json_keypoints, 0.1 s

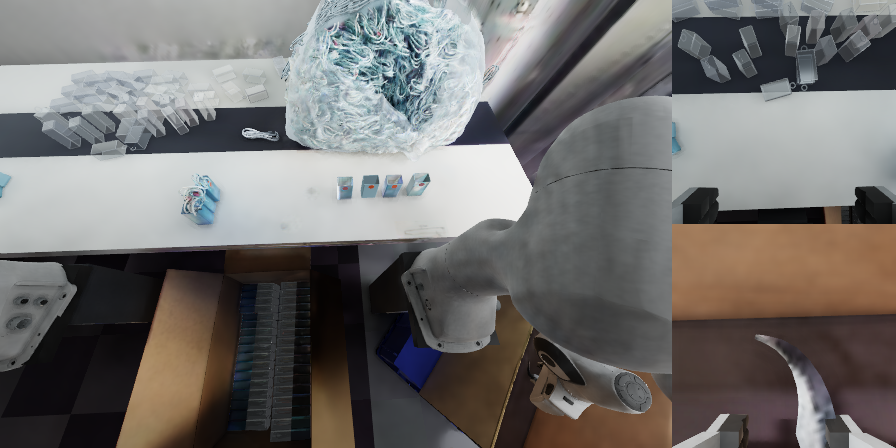R -269 -878 -301, -10 -13 -99, -72 69 -2, 40. L 327 467 326, 0 -1 -100, -2 -100 1, 78. Camera -76 -224 523, 41 -1 -91, -4 -100 0
{"right": {"points": [-257.5, -862.5, -182.5, -247.5, -898.5, -300.4, -290.8, -857.3, -301.5]}, "left": {"points": [327.2, 468.1, 445.5, 326.0, 418.2, 325.9, 328.4, 516.1, 325.2]}}

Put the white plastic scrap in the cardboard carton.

{"right": {"points": [-256.7, -861.2, -218.3, -249.7, -895.8, -336.3, -290.1, -857.4, -336.8]}}
